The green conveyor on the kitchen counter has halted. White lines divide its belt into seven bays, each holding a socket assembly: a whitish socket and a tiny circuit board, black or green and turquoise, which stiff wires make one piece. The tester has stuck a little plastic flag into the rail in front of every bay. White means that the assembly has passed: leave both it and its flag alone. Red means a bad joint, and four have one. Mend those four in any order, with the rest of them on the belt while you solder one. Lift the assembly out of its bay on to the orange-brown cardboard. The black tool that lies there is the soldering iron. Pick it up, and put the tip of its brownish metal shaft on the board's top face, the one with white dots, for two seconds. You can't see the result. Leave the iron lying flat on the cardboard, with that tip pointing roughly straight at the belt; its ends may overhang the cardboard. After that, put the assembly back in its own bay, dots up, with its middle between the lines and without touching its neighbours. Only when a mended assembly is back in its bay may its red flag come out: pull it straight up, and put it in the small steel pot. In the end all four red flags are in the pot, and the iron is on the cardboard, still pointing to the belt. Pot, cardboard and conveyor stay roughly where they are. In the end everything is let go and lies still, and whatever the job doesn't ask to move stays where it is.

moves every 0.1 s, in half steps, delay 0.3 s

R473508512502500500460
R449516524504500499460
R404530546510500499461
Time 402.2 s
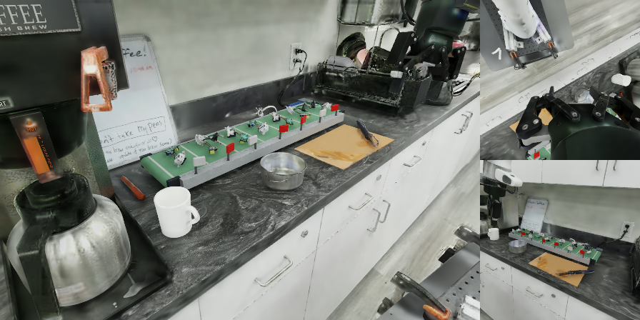C530 R582543380481596479406477477087e656462292

R364540562514502498471
R335546573518504495481
R321552579520504495491
R318552583521504495500
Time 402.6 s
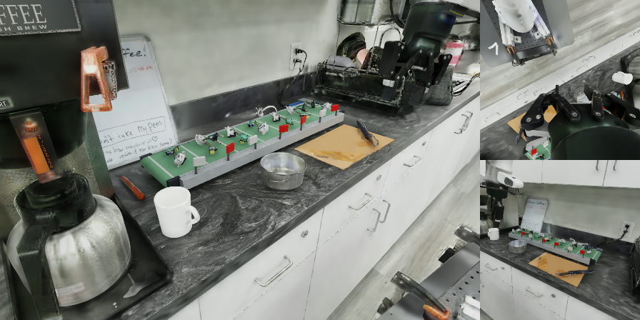C530 R572548385482597486405479475051e650460299

R321554589525504494500
R323552592527506494500
R323552592529506494500
R322552593529504494500
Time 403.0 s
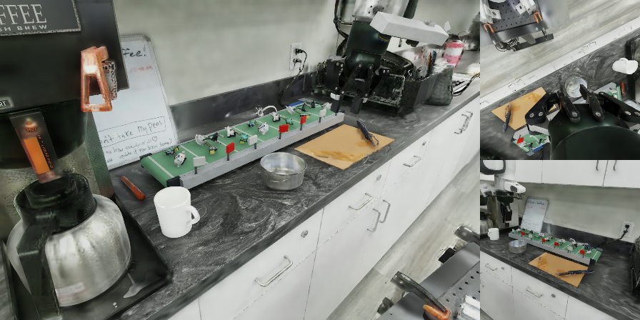C530 R550554394484599497405484474046e639457312

R319552591530504496500
R316552594528504496500
R314552594526506498500
R314550594522506499500
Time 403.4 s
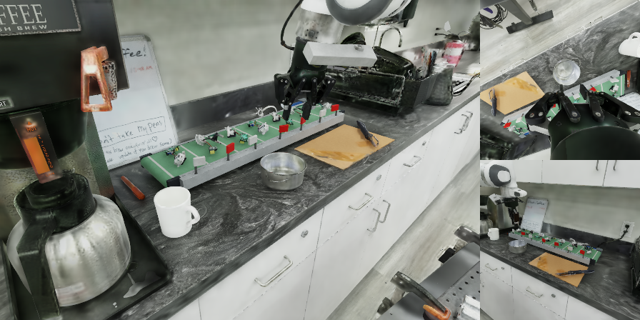C530 R523563408489598516404494473046e621460331

R316550596522506499500
R335544591518506499500
R357540584514506498500
R391528568510506497500
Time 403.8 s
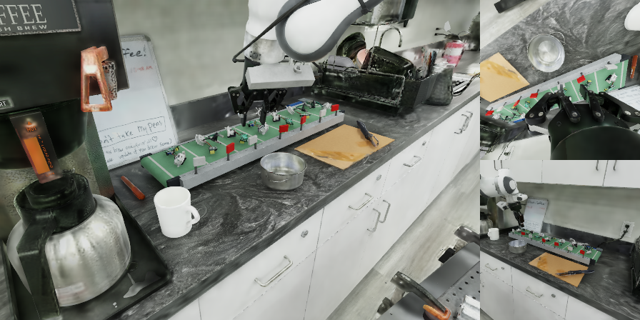C530 R501569417489596527404497473046e607468345

R415516557506504497500
R447504540506504497500
R472496528504504497500
R489492520503504495500
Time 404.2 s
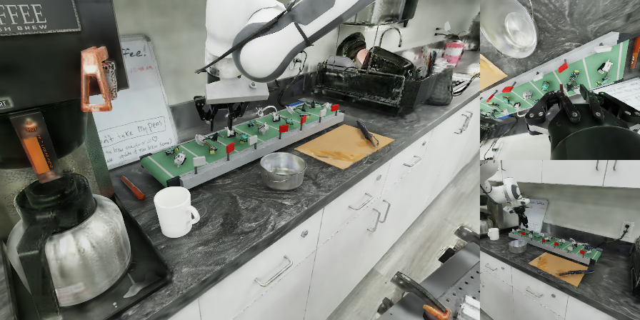C530 R482576426489595531404498473046e593480354

R496492515503502495500
R499492510503502495500
R499494508
R501496506
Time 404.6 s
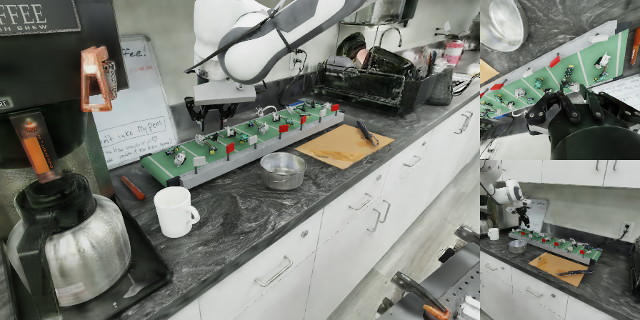C530 R480576428490594531403498474046e590484356

R501498504
hold
hold
hold
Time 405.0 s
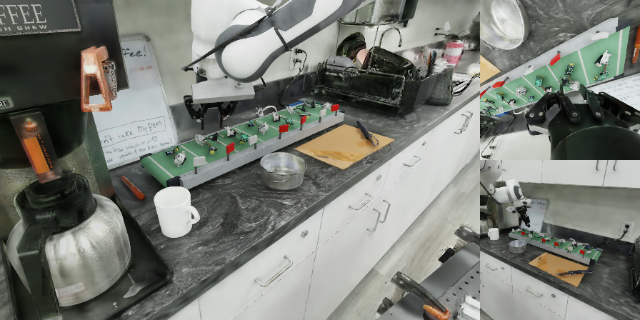C530 R479575429491594532403500474046e589485356

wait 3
R501520496
R501542490
R502570486498498500500
R502590484
